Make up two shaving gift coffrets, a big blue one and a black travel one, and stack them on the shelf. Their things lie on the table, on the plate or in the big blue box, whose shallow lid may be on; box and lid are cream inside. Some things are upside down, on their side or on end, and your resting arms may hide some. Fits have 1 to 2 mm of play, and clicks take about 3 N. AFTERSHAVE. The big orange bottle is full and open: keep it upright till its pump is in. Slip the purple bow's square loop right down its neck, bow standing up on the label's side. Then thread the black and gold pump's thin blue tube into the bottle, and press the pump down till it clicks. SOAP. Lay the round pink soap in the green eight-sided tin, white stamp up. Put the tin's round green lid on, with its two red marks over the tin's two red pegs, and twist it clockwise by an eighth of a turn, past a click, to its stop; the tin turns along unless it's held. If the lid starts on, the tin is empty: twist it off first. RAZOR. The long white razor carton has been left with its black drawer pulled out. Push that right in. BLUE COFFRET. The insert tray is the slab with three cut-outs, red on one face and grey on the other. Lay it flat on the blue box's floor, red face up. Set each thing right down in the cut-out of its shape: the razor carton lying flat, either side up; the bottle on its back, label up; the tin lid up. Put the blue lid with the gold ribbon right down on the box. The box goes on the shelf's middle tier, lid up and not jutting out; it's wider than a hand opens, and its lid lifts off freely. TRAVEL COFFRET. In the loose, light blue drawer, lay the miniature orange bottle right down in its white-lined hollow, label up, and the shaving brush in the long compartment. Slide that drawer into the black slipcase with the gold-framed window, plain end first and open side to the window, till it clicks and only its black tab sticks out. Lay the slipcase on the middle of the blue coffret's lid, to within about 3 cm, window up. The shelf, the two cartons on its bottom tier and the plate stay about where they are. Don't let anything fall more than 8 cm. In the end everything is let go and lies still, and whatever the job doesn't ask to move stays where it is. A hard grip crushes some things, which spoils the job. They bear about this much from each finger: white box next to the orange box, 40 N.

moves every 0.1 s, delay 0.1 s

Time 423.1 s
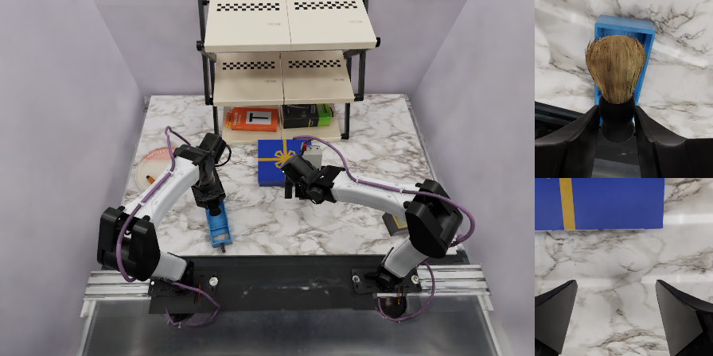C560 R532719367499579561600500502079 L459714349492598517594501535033

L508514500502507497490
L508511504502504497490
L507507503502503497490
L507504502501503498490
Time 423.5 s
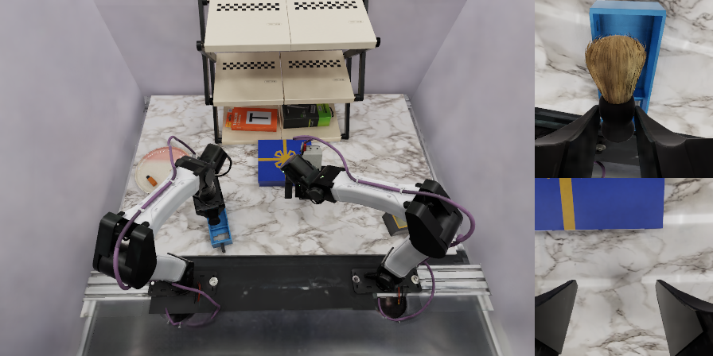C560 R532719367499579561600500502079 L458719346494598516596501528033

L507502502501502498490
L507501503501502498490
L507501503
L507501502
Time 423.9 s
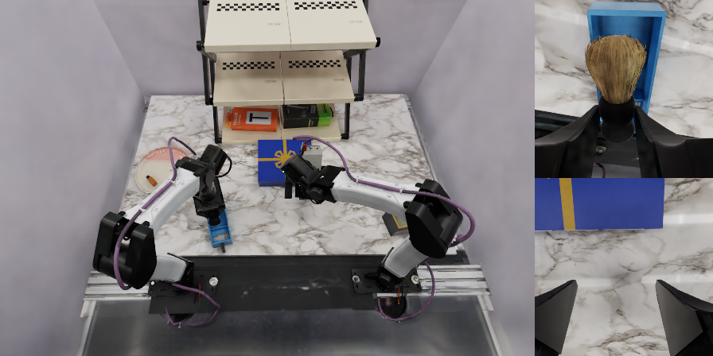C560 R532719367499579561600500502079 L459720346494598517596501528033

L506501502
L505501501
L504501501
L502501500
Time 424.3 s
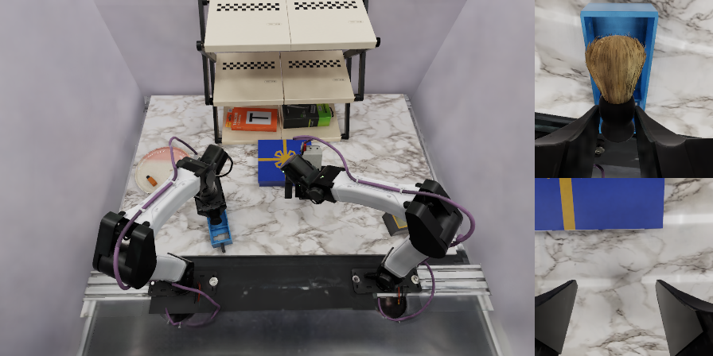C560 R532719367499579561600500502079 L460720346496598518596500527033

hold
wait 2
L500502502501500500490
L501504503502499499490
L501506503
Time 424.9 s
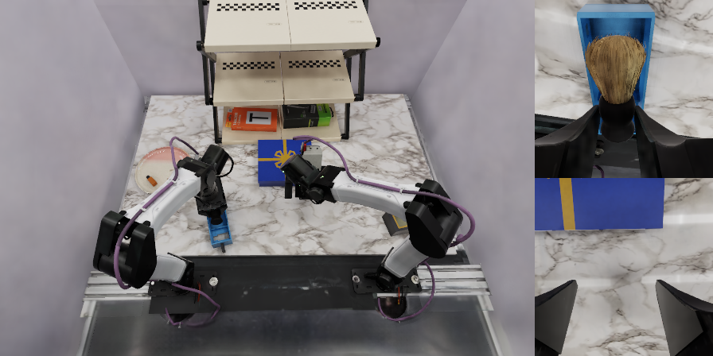C560 R532719367499579561600500502079 L460720347496598518597499526033

L501508503
L501506503
L500506502500500499490
L500507501
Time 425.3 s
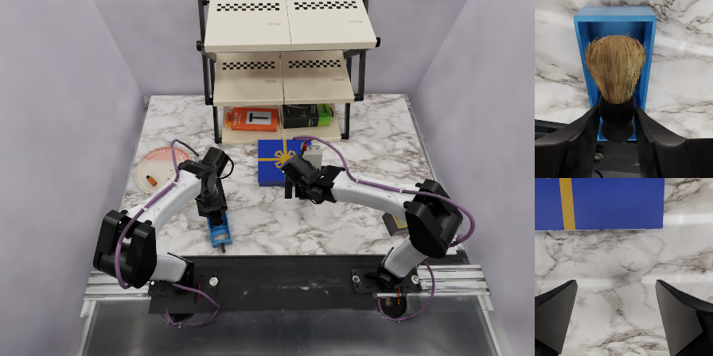C560 R532719367499579561600500502079 L460722347496598519597499526033

L499508500499500500490
L499506500
L499503501
L499501503
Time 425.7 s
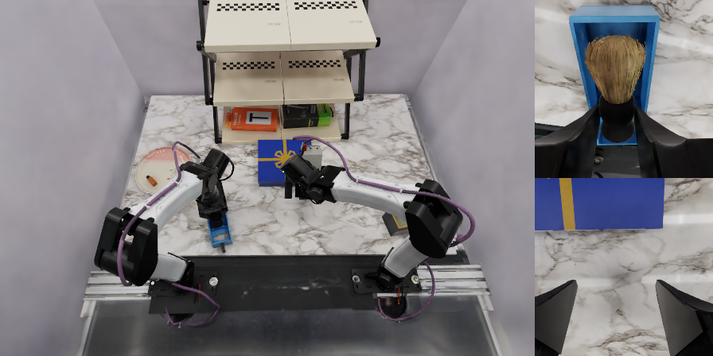C560 R532719367499579561600500502079 L460725346496598517597499525033

L498501504
L498501504
L498501504
L498500505501498500490
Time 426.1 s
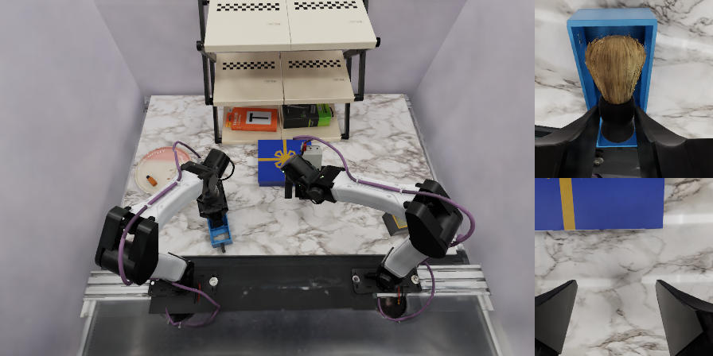C560 R532719367499579561600500502079 L460725347496598517597499525033

L498499506502498500490
L498499506503498500490
L499500505505498501490
L499501504505498501490
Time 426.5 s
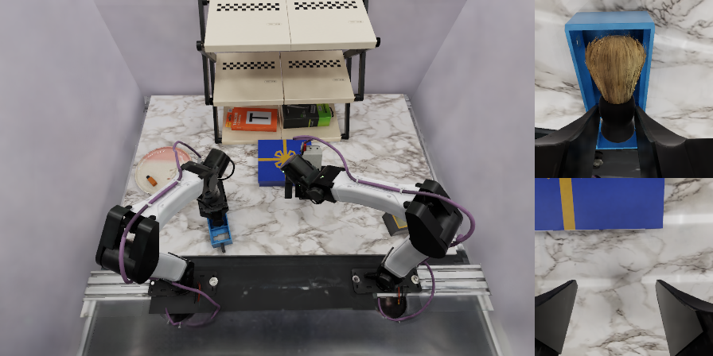C560 R532719367499579561600500502079 L461725348497598518597499524033

L499502504506498501490
L499501505507498501490
L500500506509498501490
L499501507508498500490
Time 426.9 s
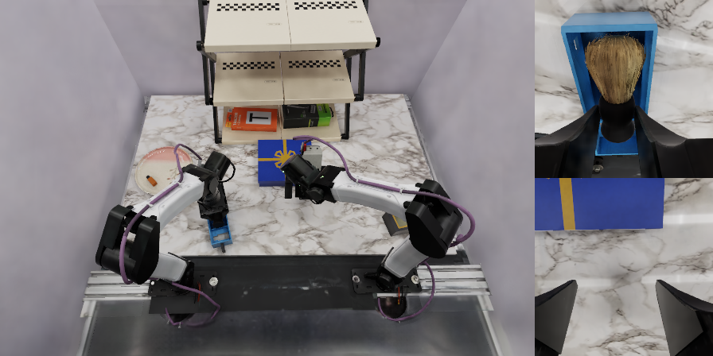C560 R532719367499579561600500502079 L461727347496598519597499524033

L499504507506497500490
L500500500500500500490
hold
hold
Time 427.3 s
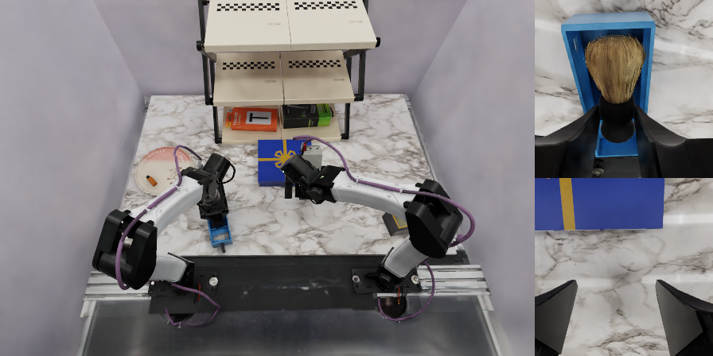C560 R532719367499579561600500502079 L461727347497597522597498523033

hold
L499499499
L499498497
L498494497499500501490
L498490496
L498486496
L499482497
L501477502
L502475506503499499490
L502478506503499499490
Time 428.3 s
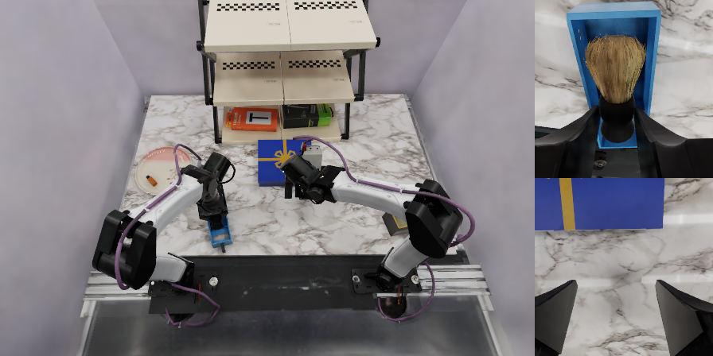C560 R532719367499579561600500502079 L460725346495598519597500523033

L501482505503499498490
L500485503502499498490
L500487501501498498490
L500487502501497498490
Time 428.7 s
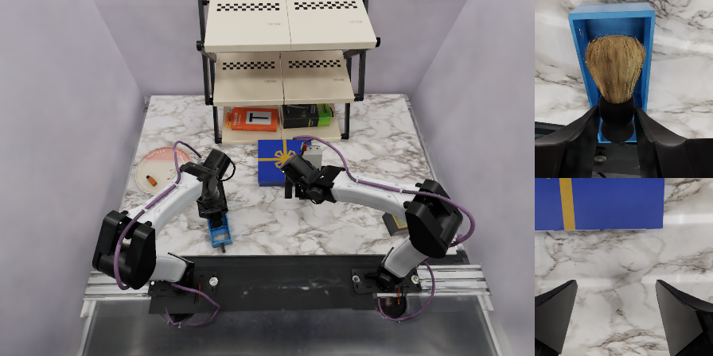C560 R532719367499579561600500502079 L460723346496598519597500523033

L500487503501497498490
L500487505501497498490
L499488506502497498490
L499489505502497499490
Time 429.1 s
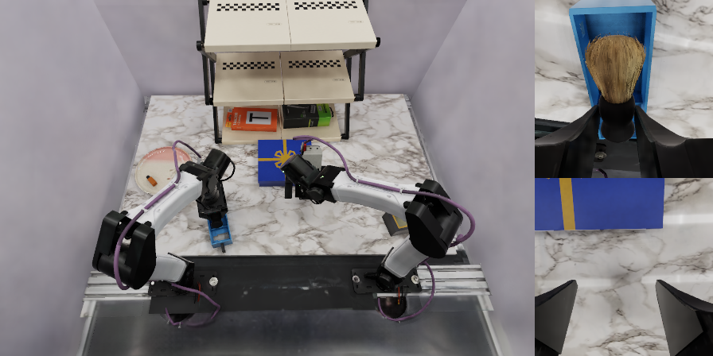C560 R532719367499579561600500502079 L460722345496598518597500523033

L499490504502497499490
L500490504502498499490
L500490504502498499490
L500491505502498499490
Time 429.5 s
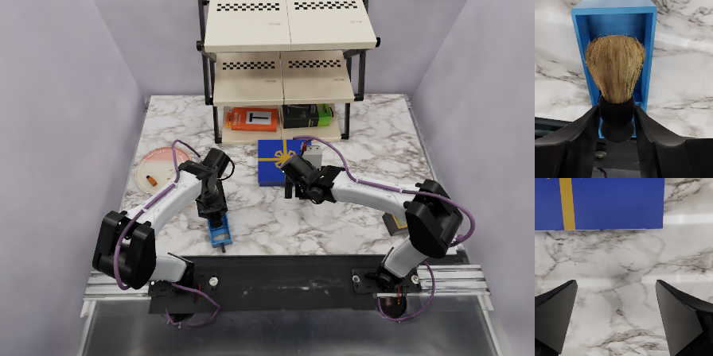C560 R532719367499579561600500502079 L460722346496598518597500524033

L500494503
L499497501
hold
hold
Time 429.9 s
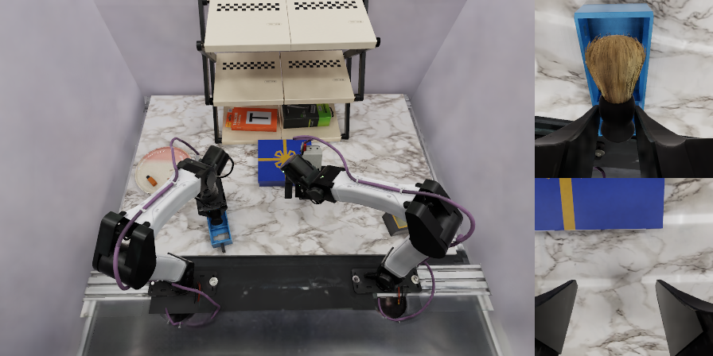C560 R532719367499579561600500502079 L460720347496598519597499525033

hold
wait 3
L502502501
L504504502501500499490
L504507502
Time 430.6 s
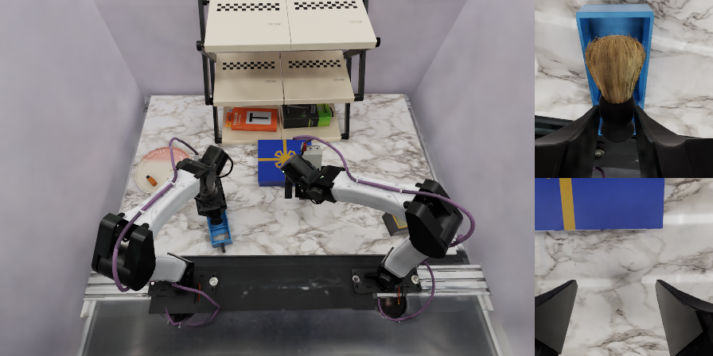C560 R532719367499579561600500502079 L460720347496598519597498525033

L503510502
L502512502
L501515499
L501516497
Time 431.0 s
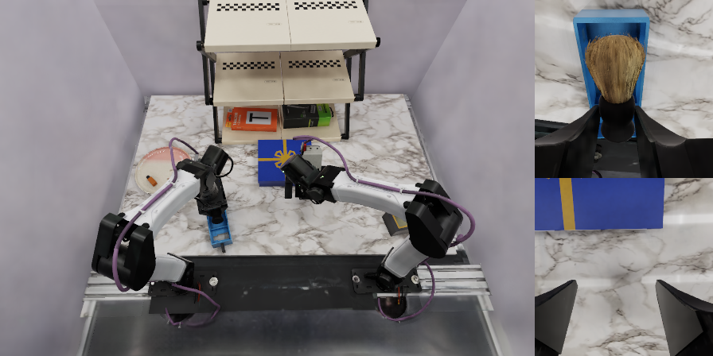C560 R532719367499579561600500502079 L461720348497598521597497526033

L500516497
L500514497498501501490
L500513497
L499512498
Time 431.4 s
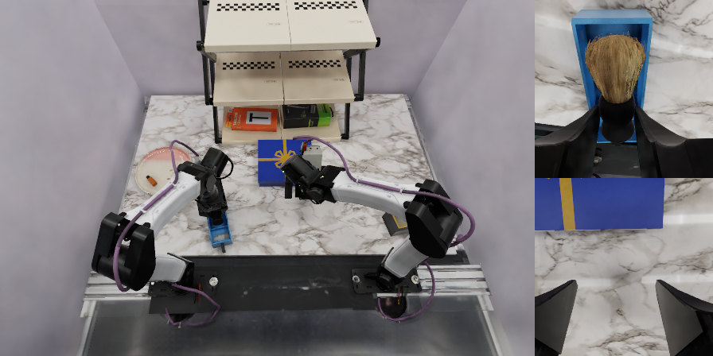C560 R532719367499579561600500502079 L461722347497598521597497526033

L498512500
L498512500497501501490
L498512500497501502490
L498511501
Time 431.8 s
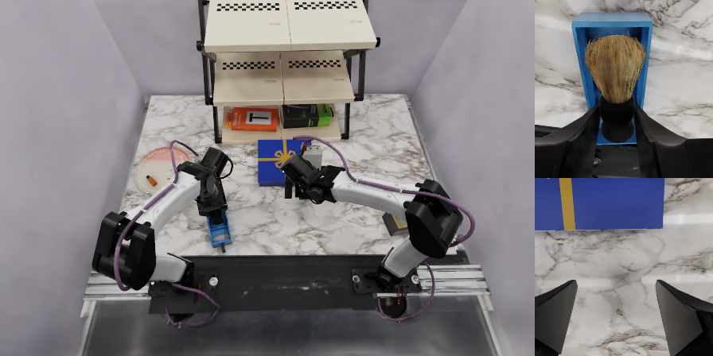C560 R532719367499579561600500502079 L460723348497598521596497527033

L499509502499501501490
L500509502501501501490
L501509502503501502490
L501511502504501502490
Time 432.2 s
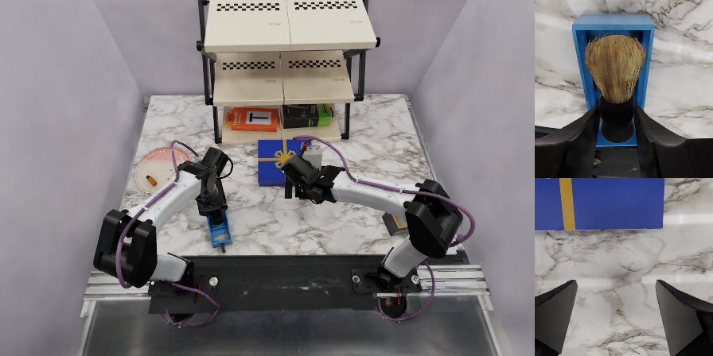C560 R532719367499579561600500502079 L460723348497598521596497527033

L500512500504501502490
L499512501505501502490
L500511501506502502490
L500512502505502502490
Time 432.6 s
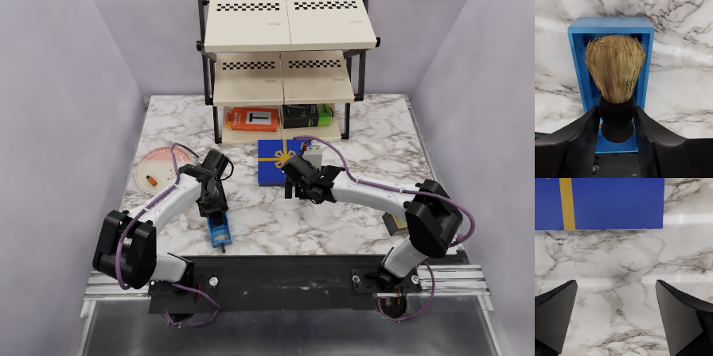C560 R532719367499579561600500502079 L461725348498597523596496527033

L500513502504501503490
L499513502503501503490
L498513501502501503490
L497515499500501503490
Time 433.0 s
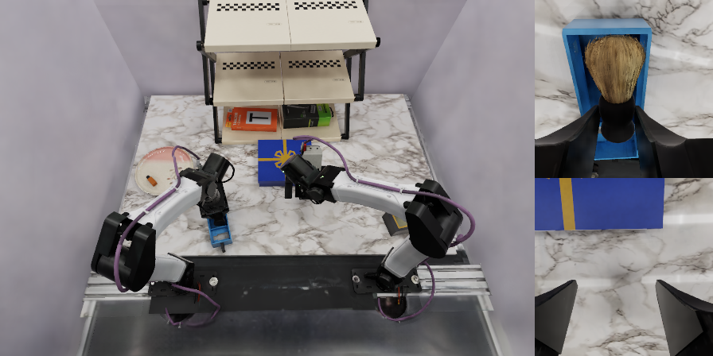C560 R532719367499579561600500502079 L461727349498597526596495526033

L496516497499500503490
L496515497499501504490
L496513497499501504490
L496512498499501504490
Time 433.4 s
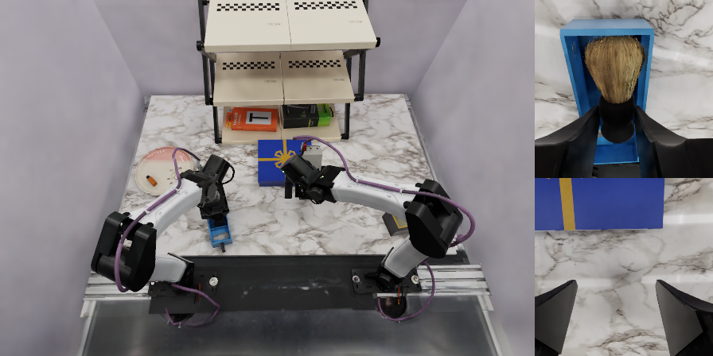C560 R532719367499579561600500502079 L461728348498597526596495526033

L496511498499501503490
L496511498499501503490
L496511497499501504490
L497509498499501503490
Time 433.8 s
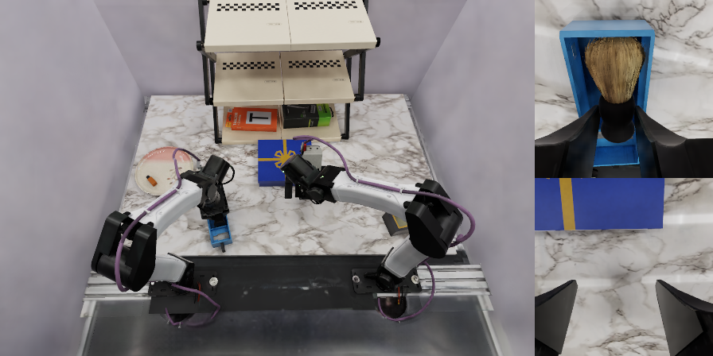C560 R532719367499579561600500502079 L461729348497597526596496526033

L498506499
hold
hold
hold
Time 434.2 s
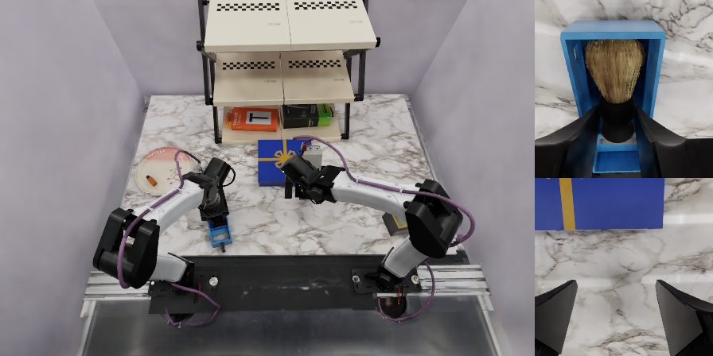C560 R532719367499579561600500502079 L460731348495597525597498526033

hold
hold
hold
L500499499500500500514
L500499499500500500507
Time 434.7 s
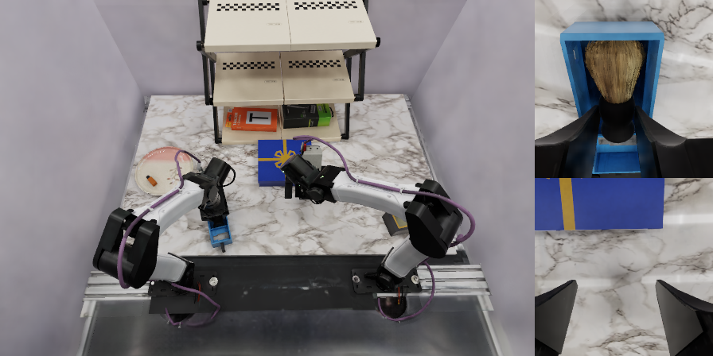C560 R532719367499579561600500502079 L460731348495597526597498526033

L500499499500500500506
hold
hold
hold
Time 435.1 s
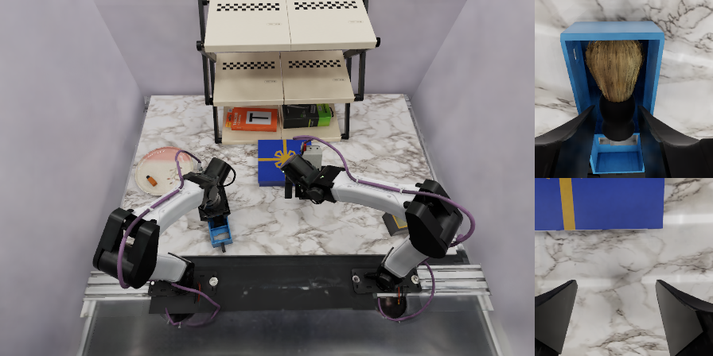C560 R532719367499579561600500502079 L460731348495597526597498526040

hold
L499498497499500501500
L498497495498499501500
L498492494
L498487494
L498479493498499501500
L498473494498499501500
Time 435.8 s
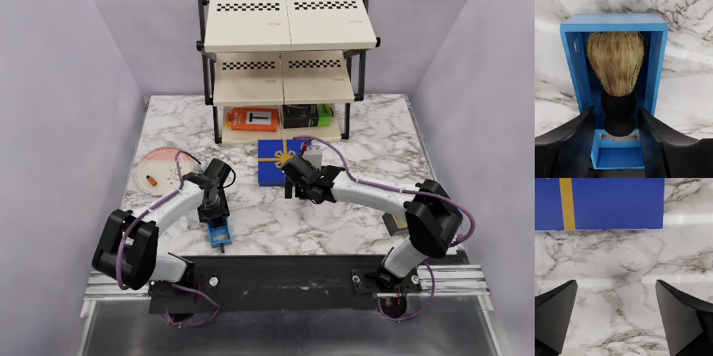C560 R532719367499579561600500502079 L459731346494597523597500525040

L490463504500498501500
L481458512501496501500
L461456528504491501500
L445458539505487501500
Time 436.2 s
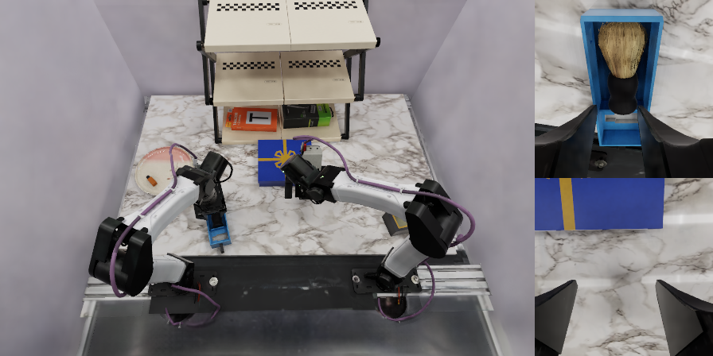C560 R532719367499579561600500502079 L457722347493597524596500527040

L431467545505485501500
L427476547504486501500
L426488547502487501500
L426494549502487500500
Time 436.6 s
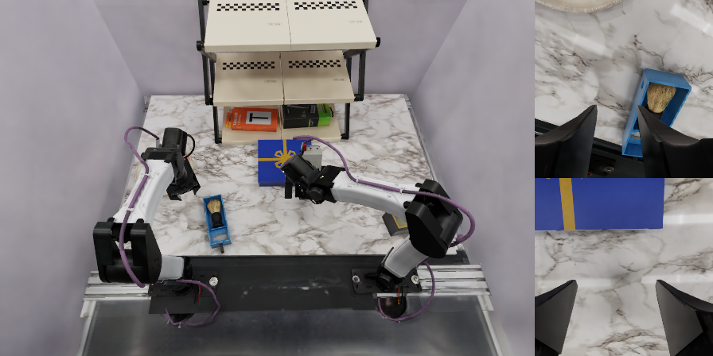C560 R532719367499579561600500502079 L434712360485595527588501548040

L426498553505485500500
L425501557508483501500
L434510552508484501500
L444517547508486501500
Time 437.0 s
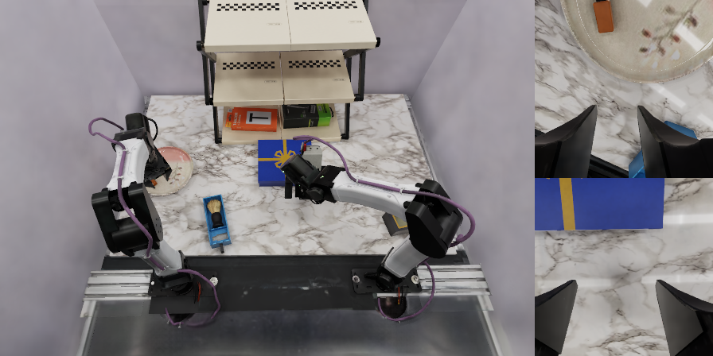C560 R532719367499579561600500502079 L410713372478595522576502564040

L465519533506492500500
L480517522505496500500
L490508515505498500500
L494504512504499500500
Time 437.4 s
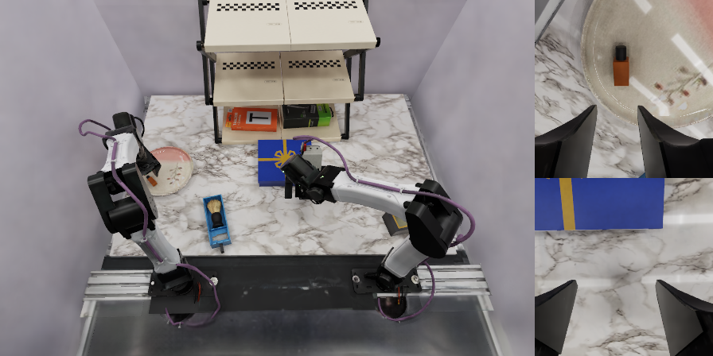C560 R532719367499579561600500502079 L401720379476595521571502570040

L495504508503499499500
L496504506
L496504506
L497504505
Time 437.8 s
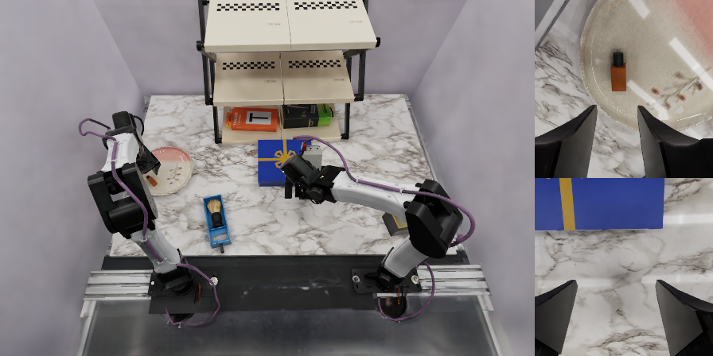C560 R532719367499579561600500502079 L400720380475594523571501570040

L497504505
L497504505
L497504505
L498502504
L499500503
L500498503
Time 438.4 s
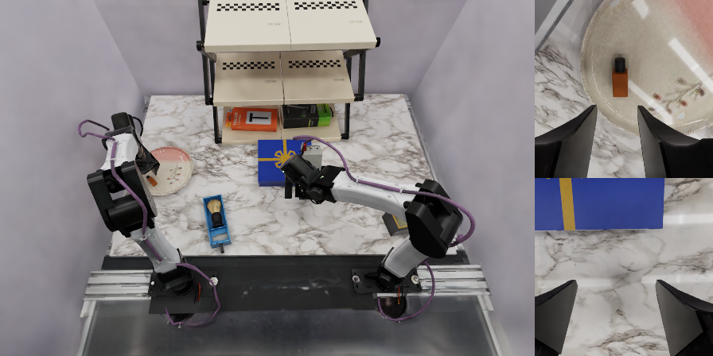C560 R532719367499579561600500502079 L399722381476594523570501571040

L500498502
L500498501
L500498501
L500498501
L500498501
L500498501
L500498501
L500498501
L500498501
L500498501
L500498501
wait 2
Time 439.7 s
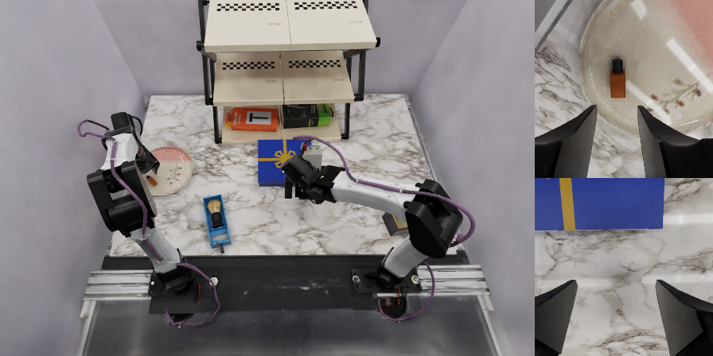C560 R532719367499579561600500502079 L399721381476594524570500571040

hold
hold
L500502500500500500487
L499505502500500500487
L499507502501500500491
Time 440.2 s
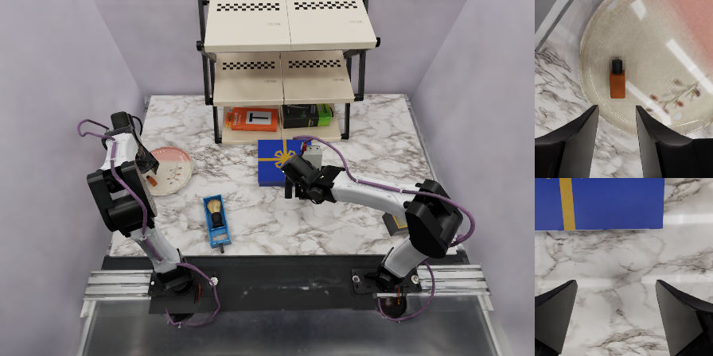C560 R532719367499579561600500502079 L399721381476594524570500571032

L498510503
L498513502
L499514500
L499518498
